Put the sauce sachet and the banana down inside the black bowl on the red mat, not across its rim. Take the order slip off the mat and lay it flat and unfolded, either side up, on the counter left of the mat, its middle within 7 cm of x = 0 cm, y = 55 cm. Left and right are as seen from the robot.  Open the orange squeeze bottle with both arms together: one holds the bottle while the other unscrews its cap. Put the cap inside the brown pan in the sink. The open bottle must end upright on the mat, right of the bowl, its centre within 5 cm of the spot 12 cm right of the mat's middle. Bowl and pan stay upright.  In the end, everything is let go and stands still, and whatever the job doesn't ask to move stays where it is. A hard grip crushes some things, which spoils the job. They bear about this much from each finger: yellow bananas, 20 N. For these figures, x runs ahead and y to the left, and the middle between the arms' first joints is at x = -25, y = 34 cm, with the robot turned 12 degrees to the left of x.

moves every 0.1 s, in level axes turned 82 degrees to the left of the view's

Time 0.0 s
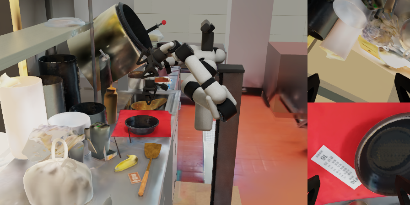C546 R559616320497600499400497503090e620558260 L450538317503562578418546466089e417566222

R506504502500504500500
R513509503500509499500
R528519505500520498470e509475490
R539529506499527498471e511465489
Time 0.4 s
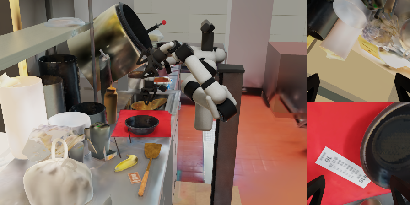C546 R564619323495600500403495522068e622554258 L450538317503562578418546466089e417566222

R549535507499531496460
R549538507499533497468
R544543504498532497477
R536544503498530497495
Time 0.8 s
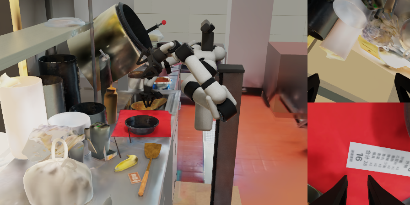C546 R580632327499600502419498559024e624546256 L450538317503562578418546466089e417566222

R517536500499519499500
R507528497499509500500
R501516495498503500500
R501508497
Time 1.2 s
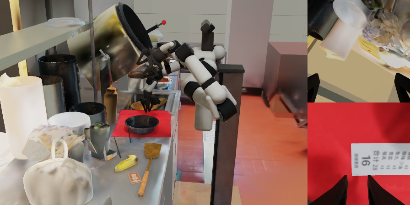C546 R584641328499600502431498572024e623556253 L450538317503562578418546466089e417566222

R503503498
R503503497
R503502497
R502502498
R502502499
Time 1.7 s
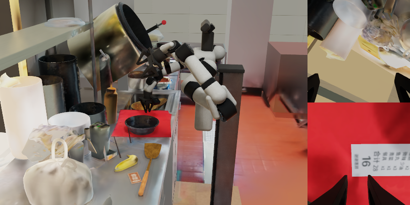C546 R584642328499600502431498573024e623557253 L450538317503562578418546466089e417566222

R502502498
R501501498
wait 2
R500507499
R500515497
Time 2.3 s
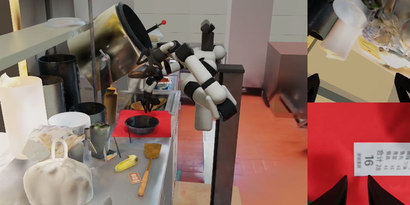C546 R585643328501600502431499572024e622558253 L450538317503562578418546466089e417566222

R499521496
R498523495
R498517497
R498511498
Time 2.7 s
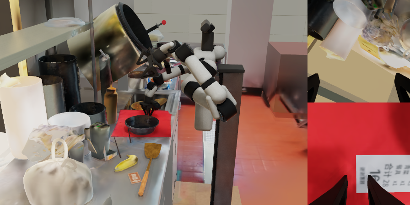C546 R585650327500600502431499573024e620564251 L450538317503562578418546466089e417566222

R499505500
R500503499
R500502499
R500502498
R500502498
R500502498
R500502499
R500502499
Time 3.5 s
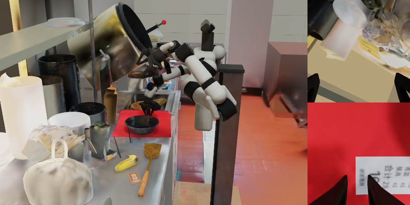C546 R585651328500600502431499572024e620566251 L450538317503562578418546466089e417566222

R500502499
R500502499
R500501499
R500501498
R500501498
R500501498500499501476
R499501499500499501476
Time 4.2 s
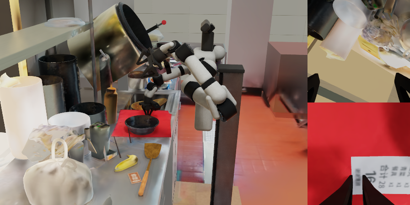C546 R585651328499600503431497572010e620566251 L450538317503562578418546466089e417566222

R501502497499500500489
R501502497499500500493
R501501498499500500493
R500501498499500500493
R501501498
R501501498
R501501499
R501501499
R501501498
R502501498
R502501498
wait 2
R499493501
R497484503
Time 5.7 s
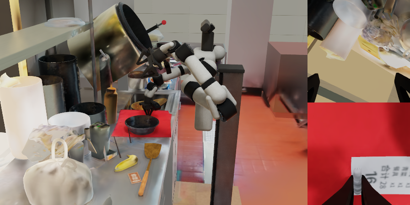C546 R585651328499600502431498572008e620566251 L450538317503562578418546466089e417566222

R492461510
R488442519
R487427528505499499493
R488424528505499498493
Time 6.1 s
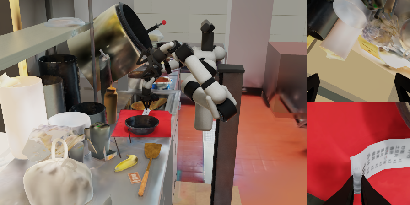C546 R580632329498600498432501573008e623555255 L450538317503562578418546466089e417566222

R485425525504500498493
R484426526503502499493
R477428530504503500493
R469430533505503501493e491502527
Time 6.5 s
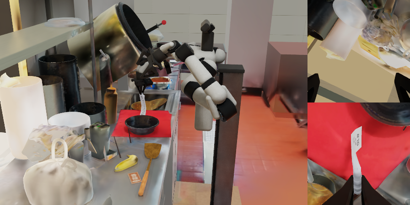C546 R576609337501600498434503575008e623549260 L450538317503562578418546466089e417566222

R457437534504503501493e485495539
R456438540505503500493
R450443546507504500493
R445449546507504500493e467461551
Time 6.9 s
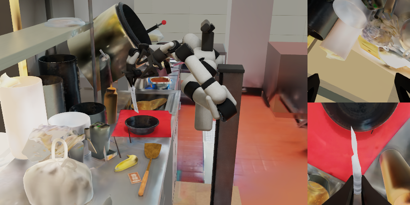C546 R556591349500600496440503580008e613543278 L450538317503562578418546466089e417566222

R437461542506503500493
R432466541507503501493
R427480531505502501493
R426490523503502501493e447490539
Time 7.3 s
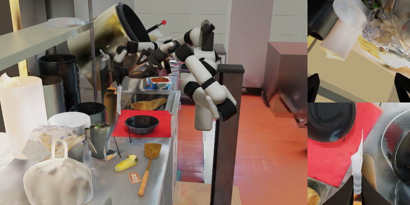C546 R532585362500600498445502584008e596537296 L450538317503562578418546466089e417566222

R424496516503502501493e446492534
R424500511504503501493
R424505503504502501493
R426511496503502501493
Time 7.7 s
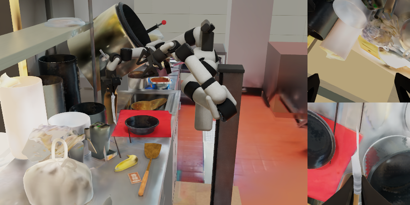C546 R505590364501600498451502587008e575538306 L450538317503562578418546466089e417566222

R429516487503503502493e448496513
R430517482503503502493e448494508
R436519476503503501493
R437519475504503502493
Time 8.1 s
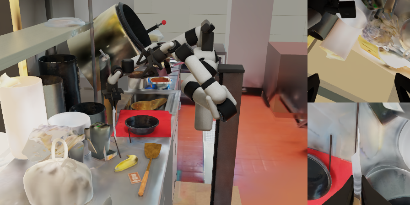C546 R481601356500600499457501590008e557540310 L450538317503562578418546466089e417566222

R452522471502502502493
R465524469501502501493e473506498
R488517470502502501493e495501498
R506513467
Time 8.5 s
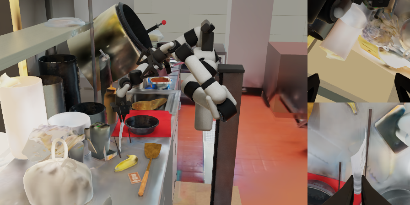C546 R472612342501600499459501591008e549545309 L450538317503562578418546466089e417566222

R515512463502500502493
R522519459
R523526456
R520527458
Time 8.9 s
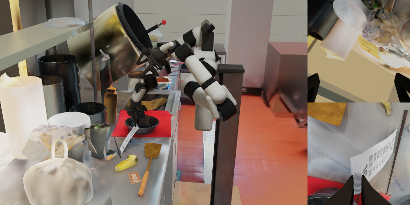C546 R480621324500600500459500591008e558551307 L450538317503562578418546466089e417566222

R518533462
R516537464
R513538471
R511538475
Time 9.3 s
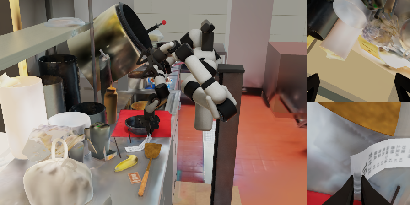C546 R487637309500600499459501591008e563563303 L450538317503562578418546466089e417566222

R508536481
R507534485
R504525494
R502517497
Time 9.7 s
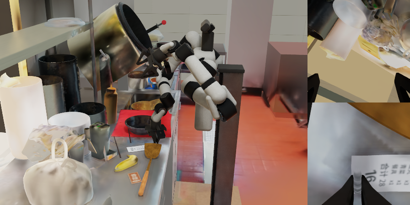C546 R489650302500600499460501592008e565572298 L450538317503562578418546466089e417566222

R499506502
R499500504
R499499505
R499499505
R499499504
R499499504
R499499505
R499499505
R499499504
R499499504
R499499505
R499499504
R499499505
R499499504502499501515
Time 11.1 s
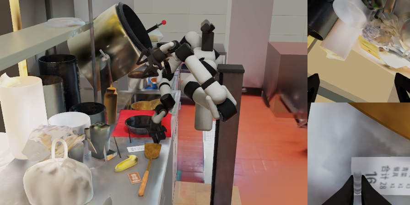C546 R489651302500600499460501592009e565573298 L450538317503562578418546466089e417566222

R499499505502499501515
R499499505502499501513
R500499506
R500499506
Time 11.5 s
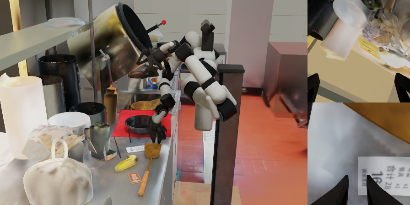C546 R489651302499600499459500591021e565573298 L450538317503562578418546466089e417566222

R501499505
R501499504
R501490503
R501482502
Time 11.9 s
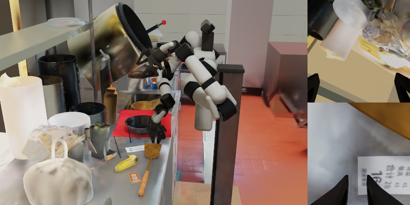C546 R490650303499600501459499591022e566571298 L450538317503562578418546466089e417566222

R508467509
R512456515
R526451529500501499509
R532449540501502500509
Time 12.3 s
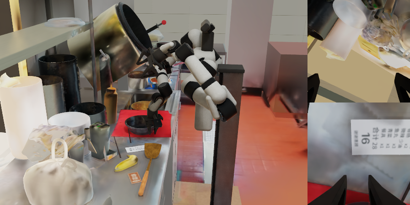C546 R497635310500600501459499591028e574559301 L450538317503562578418546466089e417566222

R536450541500501500517
R538453540500500500513
R539454540500500499519
R539455540500500499513
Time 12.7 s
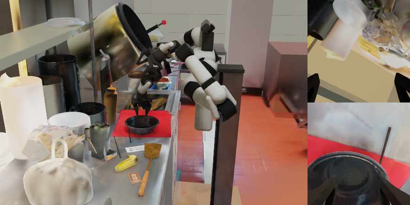C546 R512617327500600501459499591050e588542299 L450538317503562578418546466089e417566222

R538455541500501500519
R539456541500501500513
R539459540500513500518
R539461540500525500512
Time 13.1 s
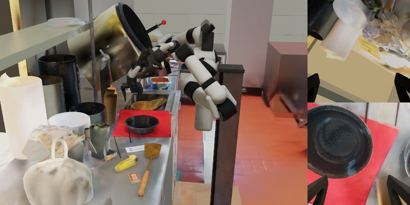C546 R527601343500600501469499595073e596531294 L450538317503562578418546466089e417566222

R537462540499532500518
R535462540499533500512
R534462541500534501509
R530463539501533502500
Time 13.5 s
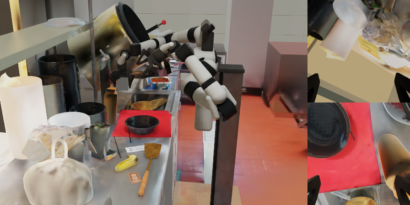C546 R546587361502600501518499598089e595525294 L450538317503562578418546466089e417566222

R531466541500532501500e477477510
R531469542500532501500e469475513
R529474543501531501500
R525486539501528501500
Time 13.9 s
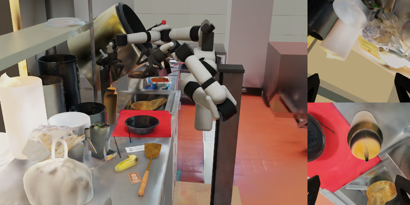C546 R563577378502600501561498579089e585519299 L450538317503562578418546466089e417566222

R510504524499519502500
R497512512500512502500
R487510503500504502500e486501506
R489505500e491497502
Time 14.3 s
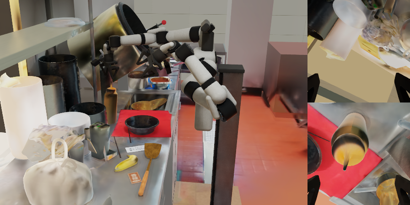C546 R565581383500600500573500568089e577521303 L450538317503562578418546466089e417566222

R492497500
R495495502
R495497502
R494498501
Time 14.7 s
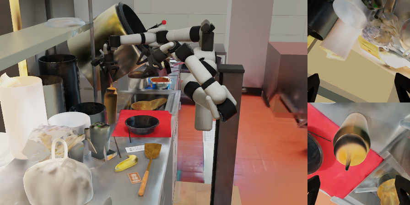C546 R565580383500600500573500568089e577520303 L450538317503562578418546466089e417566222

R496498500
R496499500
R497499500
R498500500
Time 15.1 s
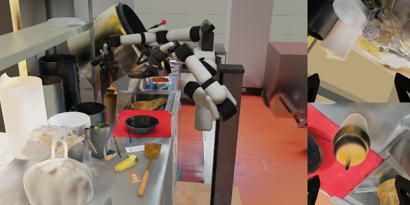C546 R564580383500600500573500568089e577520303 L450538317503562578418546466089e417566222

hold
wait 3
Le500500501
L501500502500501499500e499500502
L502500505499501498500e497499505
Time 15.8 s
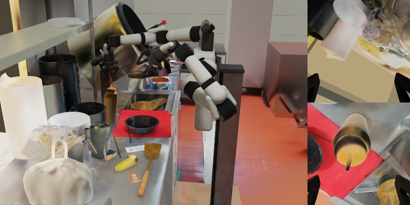C546 R564580383500600500573500568089e577520303 L450539317503563578418546466089e417566223

L503501509498502496500e496498508
L503501511498502496500e495497510
L504501514498503495500e494497512
L505500516498503494500e493496514
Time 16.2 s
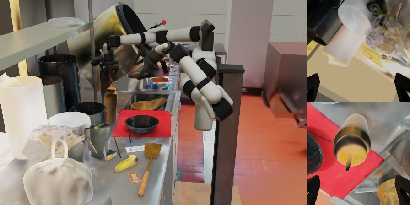C546 R564580383500600500573500568089e577520303 L451540322511566575420550468089e415565227

L505500518498503493500e493494516
L506500520497503493500e492493518
L507502522496503493500e492492520
L509503523496504494500e492490522
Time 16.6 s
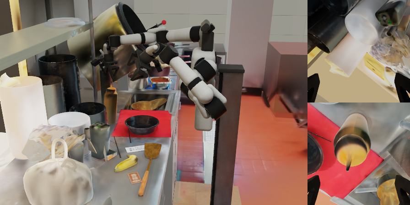C546 R564580383500600500573500568089e577520303 L455542330521569570424556468089e412563234

L510504524495504494500e492488522
L511505525494503493500e492486523
L511506524493502494500e493485523
L511508524493502495500e493483522
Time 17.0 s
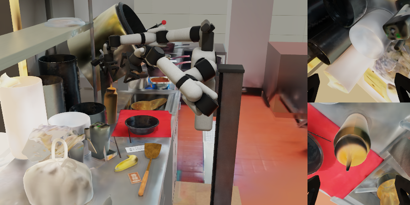C546 R564580383500600500573500568089e577520303 L459547339532573560428560465089e409558242

L511509524492501495500e494481522
L511512523491500496500e495480522
L509514522491500497500e496478521
L507514521491499498500e496476519
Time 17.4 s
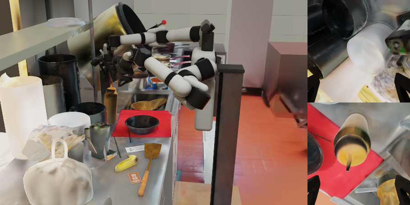C546 R564580383500600500573500568089e577520303 L464554347537579549431559457089e407550251

L505517520491497498500e497475518
L503518517490496499500e498474515
L499521514490495501500e499473514
L496522512490494502500e500473512
